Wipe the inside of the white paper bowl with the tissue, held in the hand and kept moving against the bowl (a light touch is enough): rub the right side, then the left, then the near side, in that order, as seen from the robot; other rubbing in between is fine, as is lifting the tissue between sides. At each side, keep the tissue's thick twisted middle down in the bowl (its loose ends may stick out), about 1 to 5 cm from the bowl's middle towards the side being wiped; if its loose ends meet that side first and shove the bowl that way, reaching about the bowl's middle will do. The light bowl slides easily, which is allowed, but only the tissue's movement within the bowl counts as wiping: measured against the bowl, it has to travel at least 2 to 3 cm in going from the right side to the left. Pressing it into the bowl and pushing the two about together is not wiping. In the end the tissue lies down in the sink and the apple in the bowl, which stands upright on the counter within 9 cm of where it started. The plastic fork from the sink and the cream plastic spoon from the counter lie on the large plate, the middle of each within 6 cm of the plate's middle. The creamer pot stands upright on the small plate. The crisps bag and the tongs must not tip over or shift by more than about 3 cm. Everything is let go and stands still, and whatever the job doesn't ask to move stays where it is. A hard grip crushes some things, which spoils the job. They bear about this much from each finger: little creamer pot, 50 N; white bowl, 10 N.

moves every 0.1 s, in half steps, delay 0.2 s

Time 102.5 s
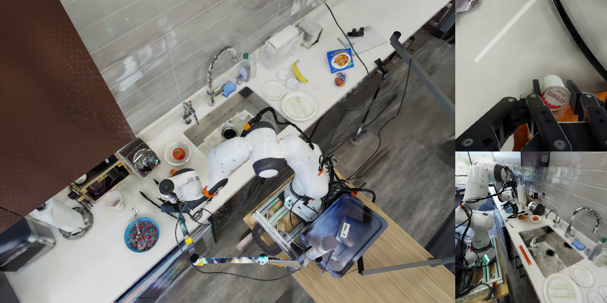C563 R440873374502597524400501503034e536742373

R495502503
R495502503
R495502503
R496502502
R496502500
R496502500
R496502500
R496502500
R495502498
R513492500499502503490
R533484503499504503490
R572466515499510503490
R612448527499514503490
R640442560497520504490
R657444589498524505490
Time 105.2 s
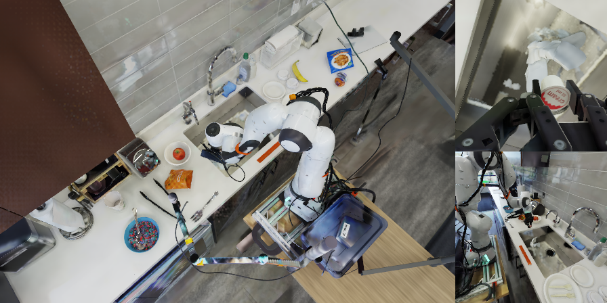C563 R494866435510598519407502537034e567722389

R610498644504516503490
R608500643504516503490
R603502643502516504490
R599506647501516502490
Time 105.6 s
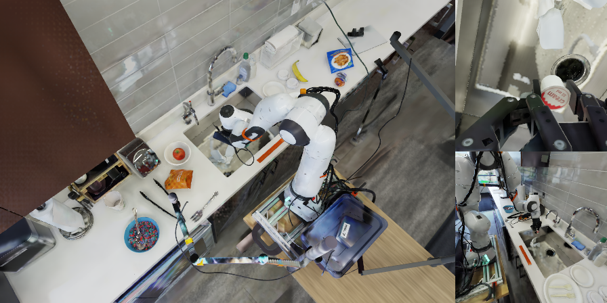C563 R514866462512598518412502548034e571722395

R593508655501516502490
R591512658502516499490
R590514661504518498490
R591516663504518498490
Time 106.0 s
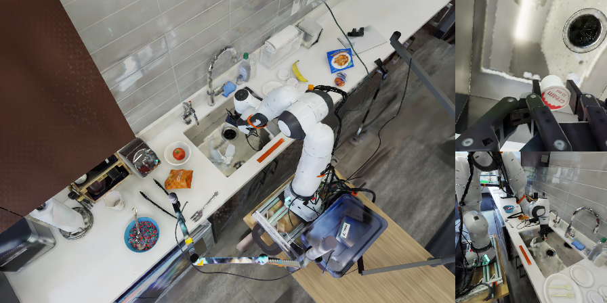C563 R531865484512598517417501556034e572723401

R590518665504518498490
R593518666501518497490
R593518668501518497490
R595518667500518496490
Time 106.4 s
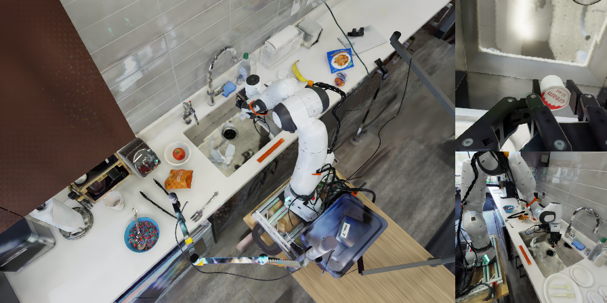C563 R544865504514598517422500563034e570727409

R594520665498520496490
R592522664497520495490
R584532657496520497490
R577542649496520497490
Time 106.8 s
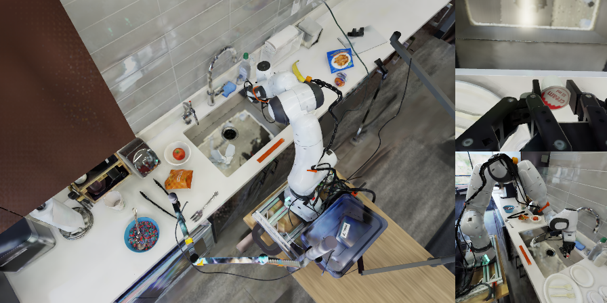C563 R563865531516597518430498572034e569737423

R558560625496514497490
R545572603496510497490
R523582569496504500490
R509584545
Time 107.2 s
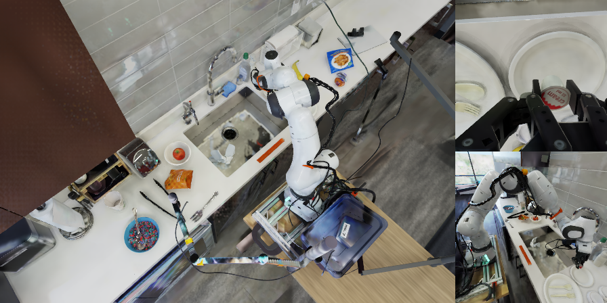C563 R575868549519597517437499577034e569747435

R499570525
R495554516
R493536513
R495526512
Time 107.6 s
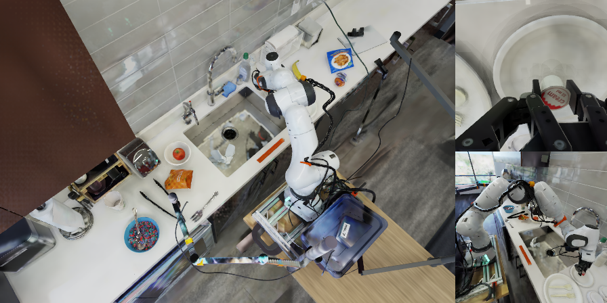C563 R579879557520597515438500578034e569758443

R496516511
R498510510
R498508510
R499508507
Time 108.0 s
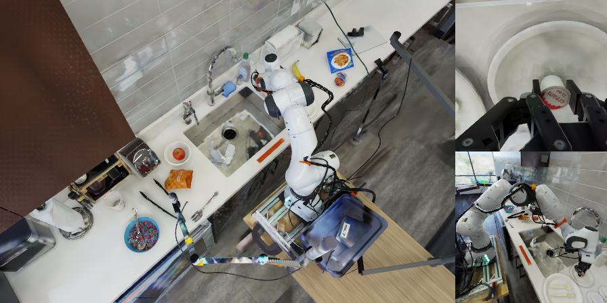C563 R578883557520597515438501578034e569761445

R501508506
R502506504
R499504503500502500530
R498502501499500498530
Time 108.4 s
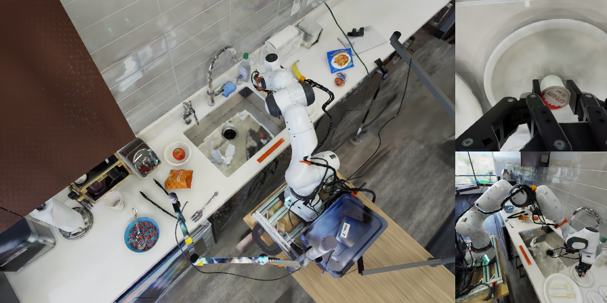C563 R578883558519597515438500579034e570762445

R497500499499500498530
R498500496499500498522
R500498496499500498513
R502498495
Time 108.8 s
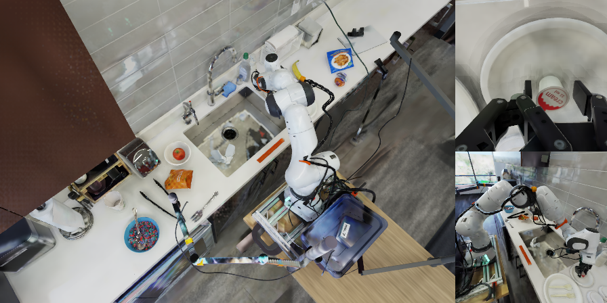C563 R578884559518597515438500579055e570763446

R502498495
R502498495
R502498495
R502498495
R503498496
R503498496
R503498496
R504498498
R504498498
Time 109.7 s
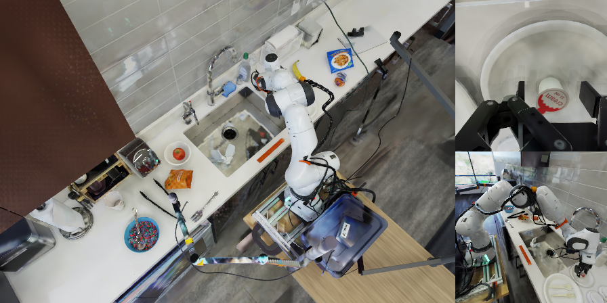C563 R577884558519597514438500578064e570763446

R504498498
hold
hold
hold
hold
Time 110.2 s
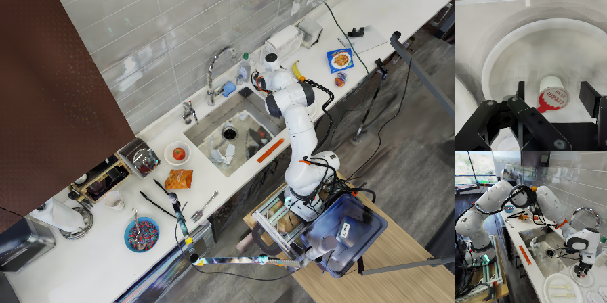C563 R578884559519597515438501578064e570762446

R499484498
R499468498
R499434494500502500505
R499404489501502502505
R499384480499502503516
R499376471499500503511
R500392469499500503516
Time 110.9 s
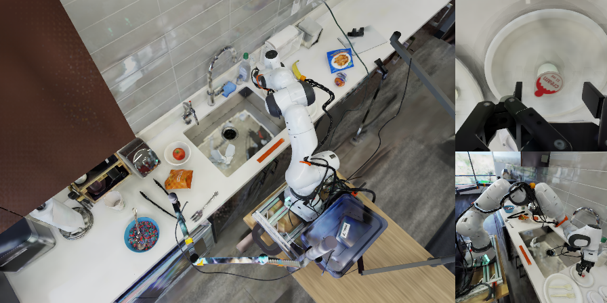C563 R578876559520597515438501579069e570759444

R499414467499500503507
R499442471499498503508
R499464476
R500482482
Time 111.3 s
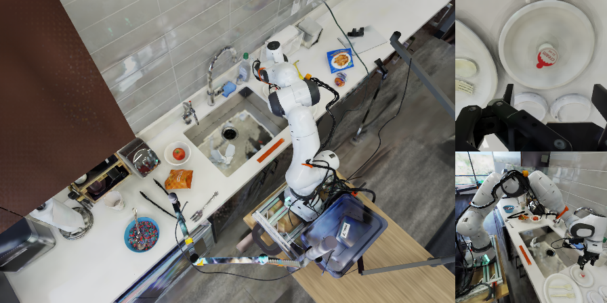C563 R578860557520597515439500579086e571750438

R498492487
R498496492
R496496493
R497496495
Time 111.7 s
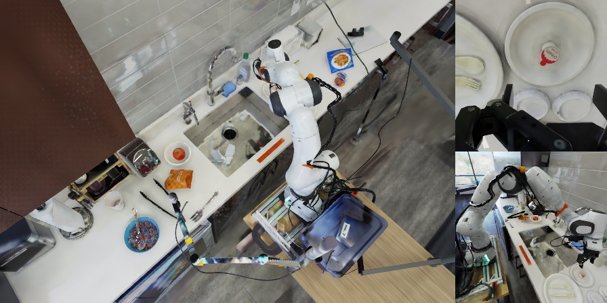C563 R579857555519597515439500579088e572746436

R497496495
R498496496
R499496498
hold
hold
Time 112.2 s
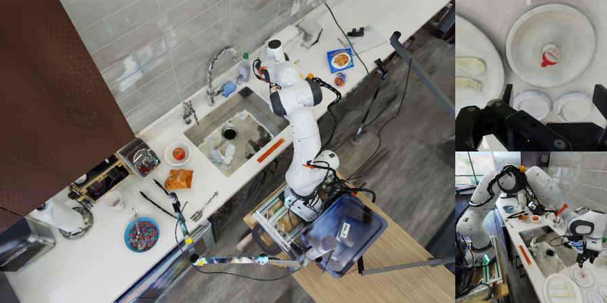C563 R578857555519597515439500579088e572746435

hold
hold
hold
hold
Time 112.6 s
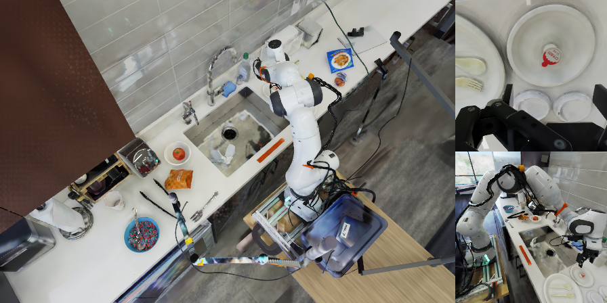C563 R578856554519597515439500579088e572746435

hold
hold
hold
hold
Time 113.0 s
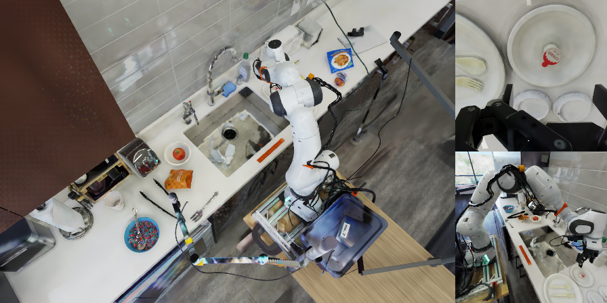C563 R578856554519597515438500579088e572746435

hold
hold
hold
hold
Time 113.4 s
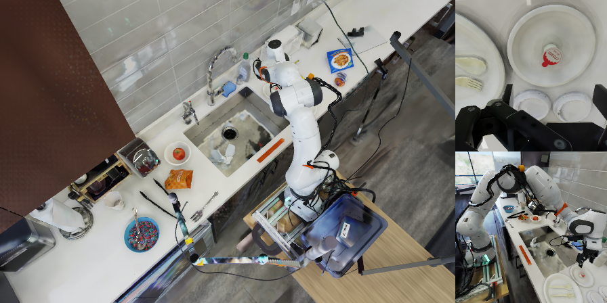C563 R578856554519597515438500579088e572746435

hold
hold
hold
hold
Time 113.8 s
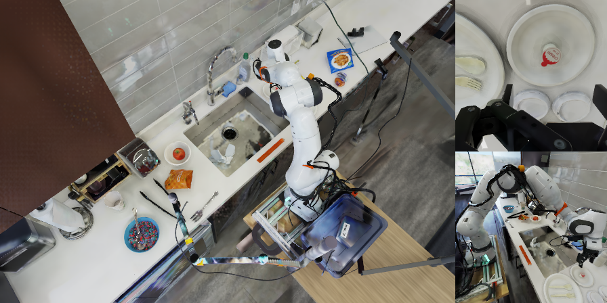C563 R578856555519597515438500578088e572746435

done
